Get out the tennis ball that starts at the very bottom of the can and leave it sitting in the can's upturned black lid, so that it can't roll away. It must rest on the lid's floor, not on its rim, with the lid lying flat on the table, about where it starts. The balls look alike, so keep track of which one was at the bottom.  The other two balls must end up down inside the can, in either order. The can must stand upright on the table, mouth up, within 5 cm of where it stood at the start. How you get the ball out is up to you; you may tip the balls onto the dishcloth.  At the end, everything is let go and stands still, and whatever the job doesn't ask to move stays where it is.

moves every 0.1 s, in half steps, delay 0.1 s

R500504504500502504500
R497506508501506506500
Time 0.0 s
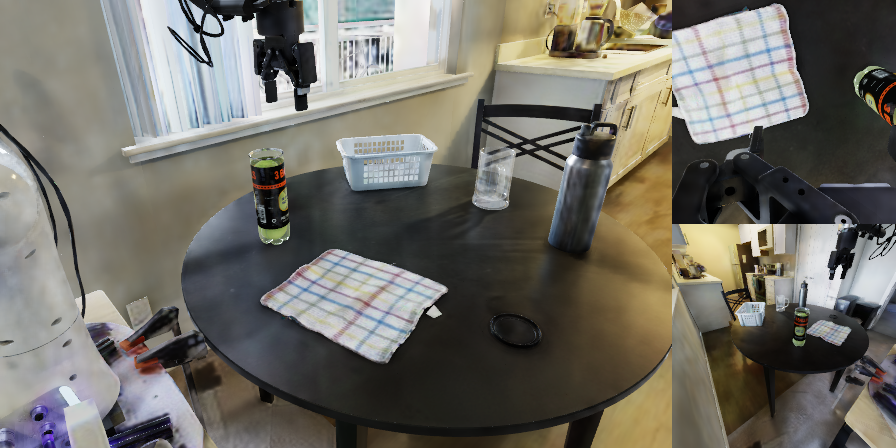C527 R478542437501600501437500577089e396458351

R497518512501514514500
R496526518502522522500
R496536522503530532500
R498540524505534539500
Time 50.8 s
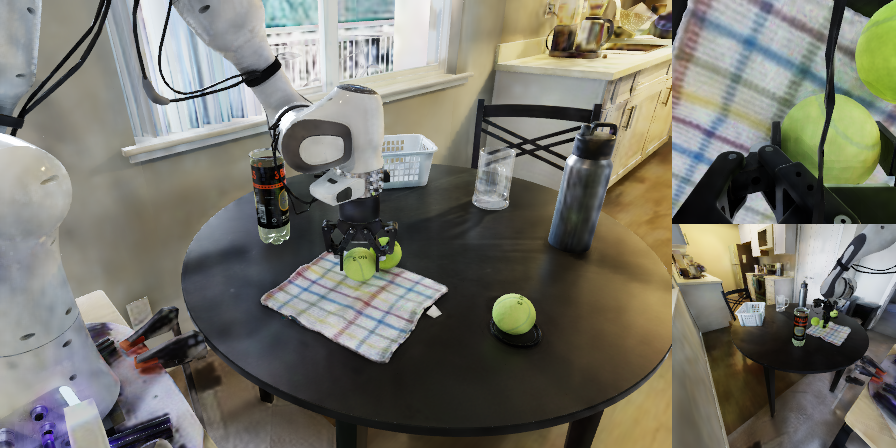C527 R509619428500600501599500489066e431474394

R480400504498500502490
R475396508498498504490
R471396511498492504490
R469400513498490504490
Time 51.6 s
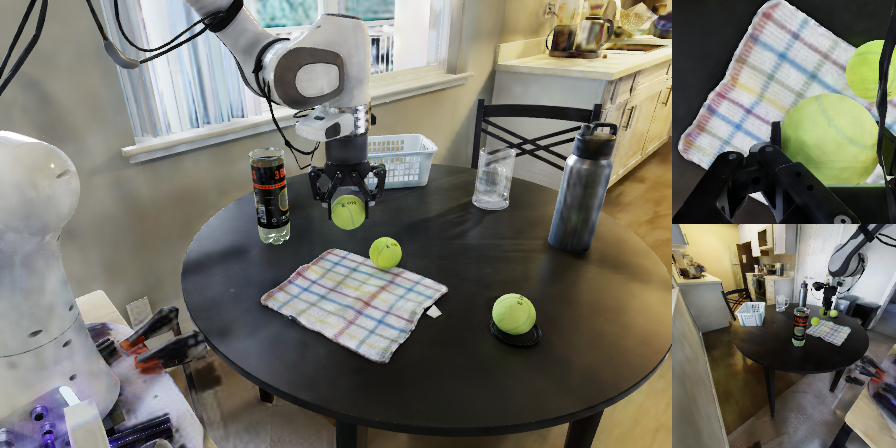C527 R503592435501600502600499499066e421462376

R457414530496484502490
R459416533494484501490
R459416536494484499490
R458418540494484499490
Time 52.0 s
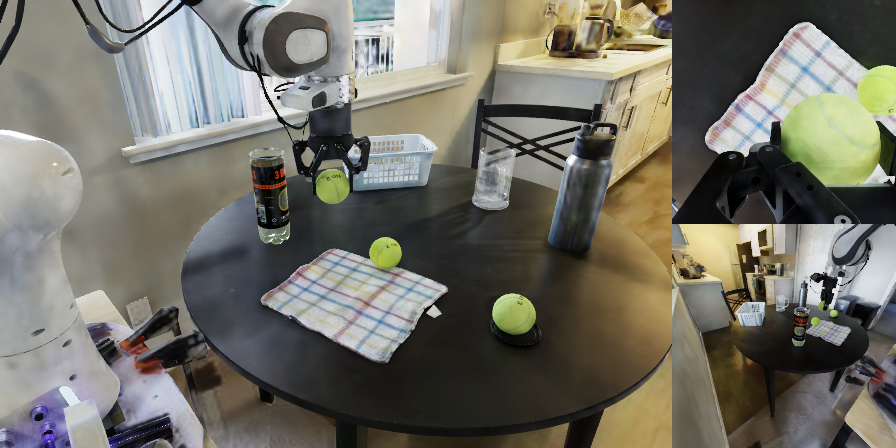C527 R496581440500600503600500510066e417460368

R458422544494486497490
R456424544492486497490
R456430546492486497490
R456432548492486497490
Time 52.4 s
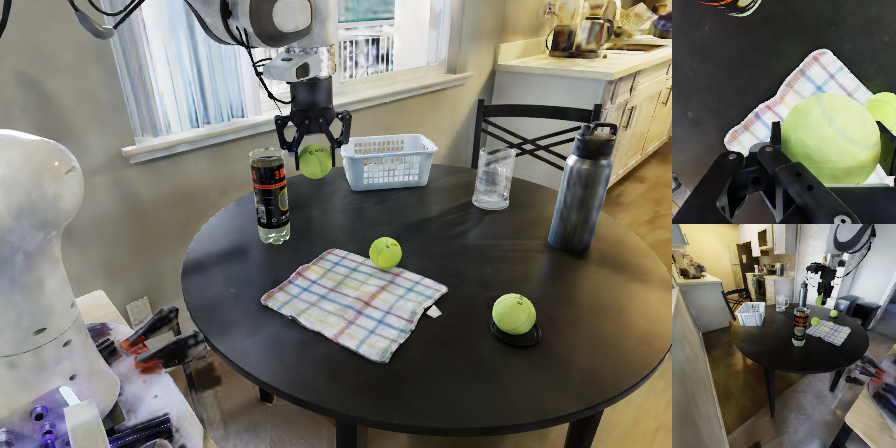C527 R487570448499600503598500519066e414459362

R455438550492484497490
R453442552492484497490
R453450558492484497490
R454458562492486497490
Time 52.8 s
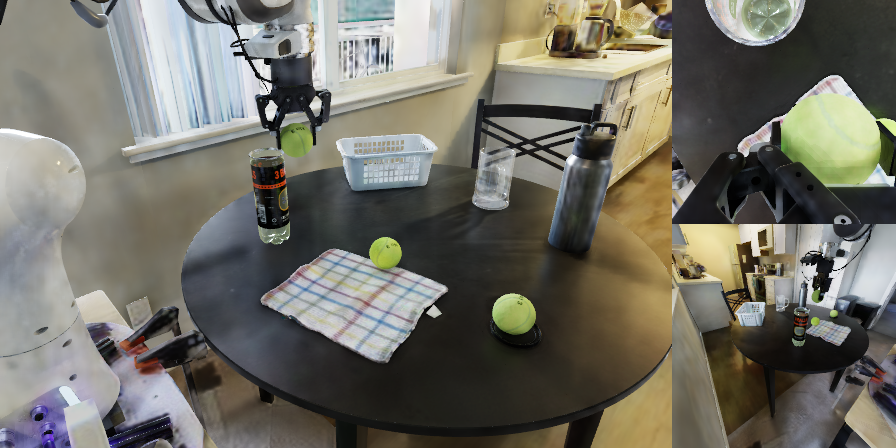C527 R478562456499600504596500529066e412458361

R452466564492486497490
R450472566492486497490
R452488568492490497490
R455504572490492499490
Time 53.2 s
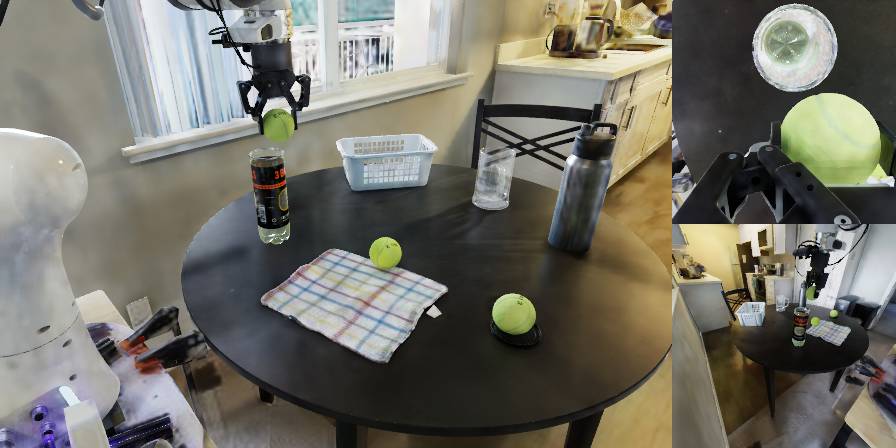C527 R468557465500600504592499538066e411458362

R460528563490498499490
R467546553490502499490
R481542538492504499490
R493544536496506500490
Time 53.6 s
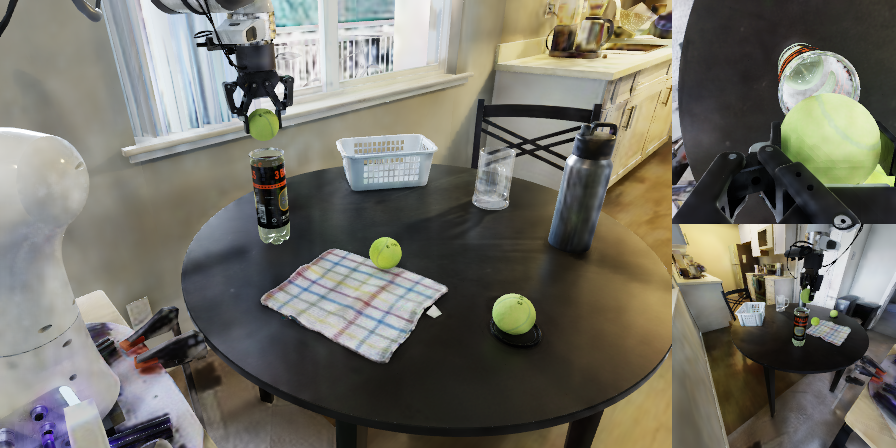C527 R461559471500600502591499542066e410458365

R501544530498506500490
R506540527498506500490
R506540523498506500490
R506538521
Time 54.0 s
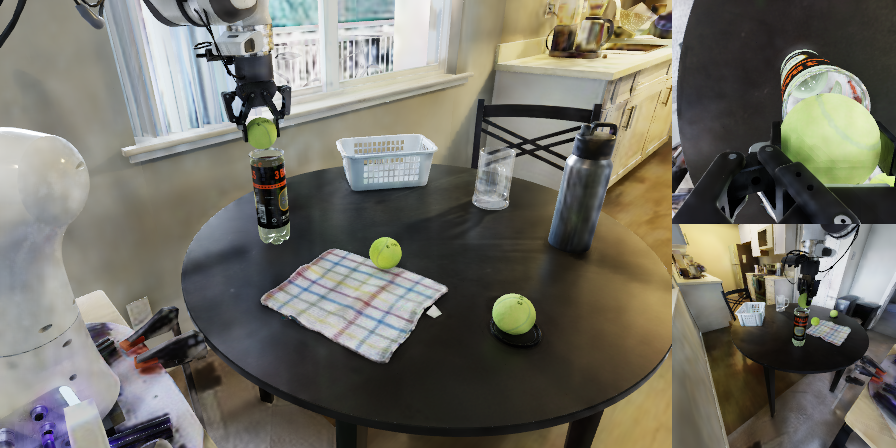C527 R459565473500600501591500542066e410459369

R504536518
R505530516
R505528514
R505528514
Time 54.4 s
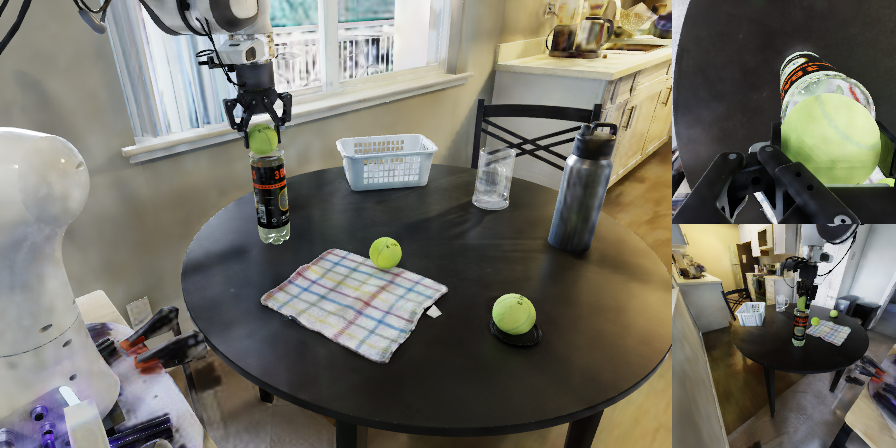C527 R459568474500600500591500542066e410460372

R507526513
R507526511
R507524509
R507520509
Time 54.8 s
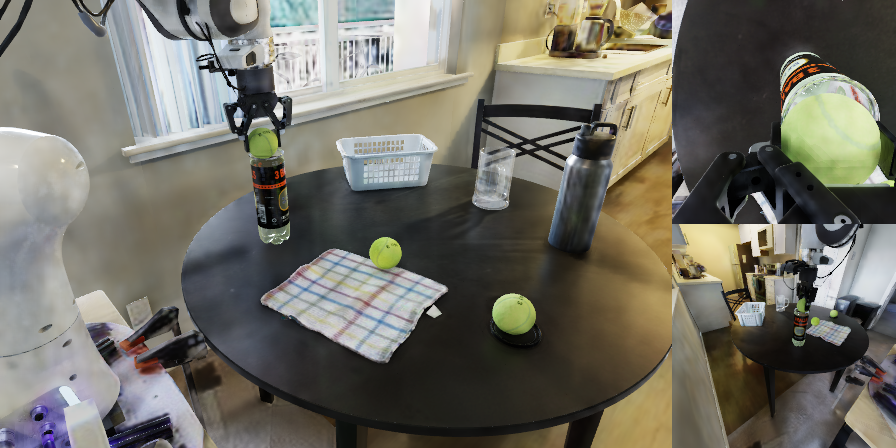C527 R459570474500600500591500542066e410460372

R507516511
R509514511
R509512513
R509512511
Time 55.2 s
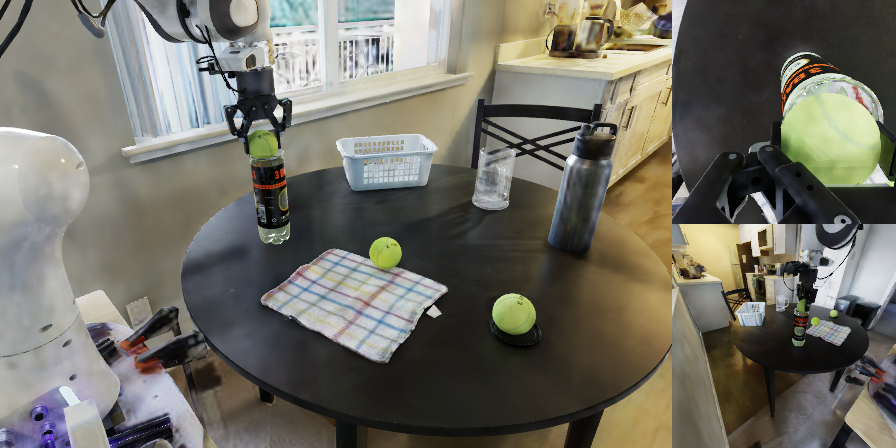C527 R459571474500600501591500542066e411460373

R509508509
R507502509
R505498508
R501496506
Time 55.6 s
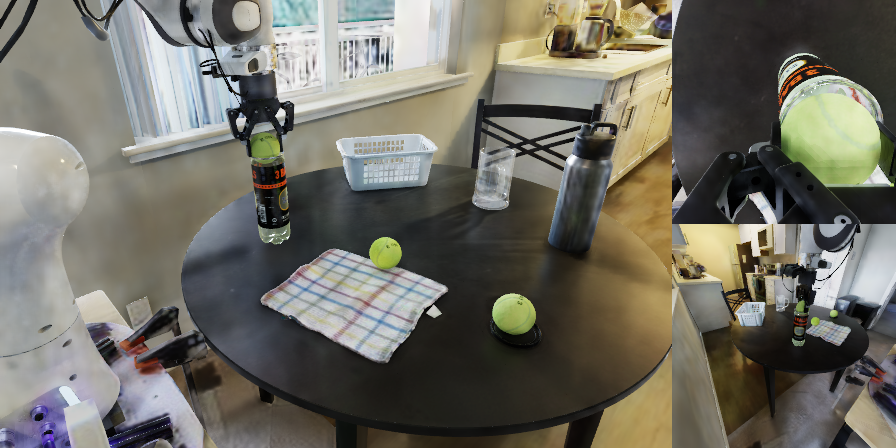C527 R460573475500600500591500540066e411460374

hold
hold
R498498496
R498498496
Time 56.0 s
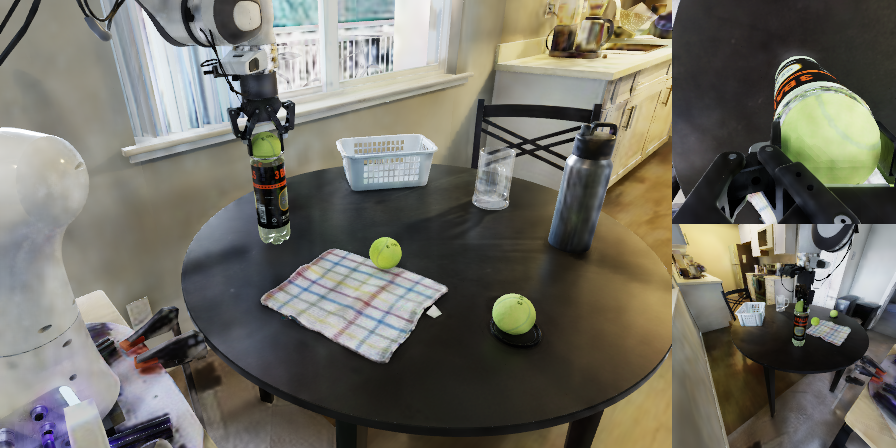C527 R460573476501600500592499540066e411461375

R499498494
R496498496
R496498496
R496498496
R498498496
R498498498
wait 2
R500502498500500500514
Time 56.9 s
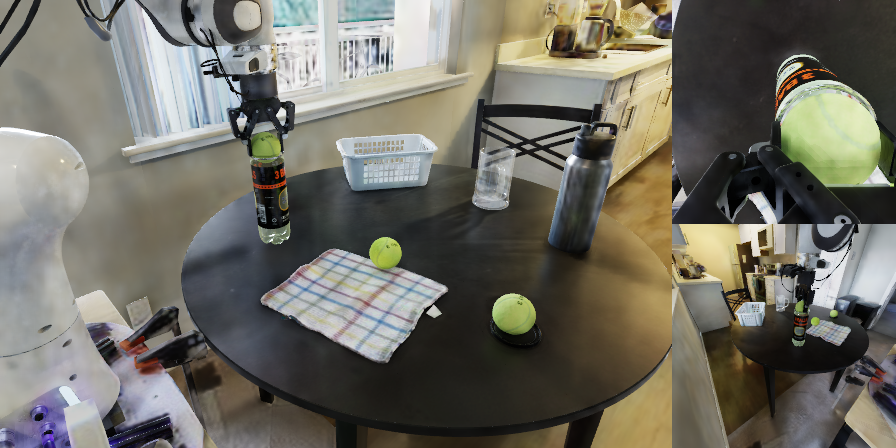C527 R460573475500600500592500540066e411461375

R502508500500500500506
R502514500500500500506
R502516500
R502516500
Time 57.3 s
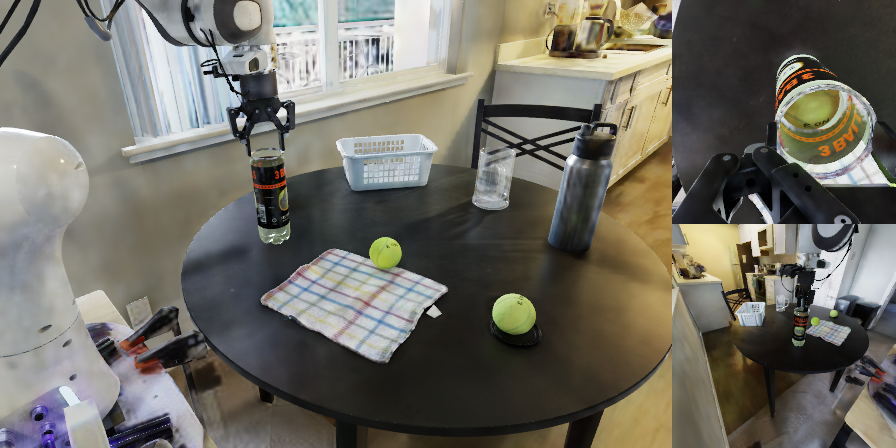C527 R460573475500600500592500540071e411461375

R502518500
R502516500
R502516500
R502516500
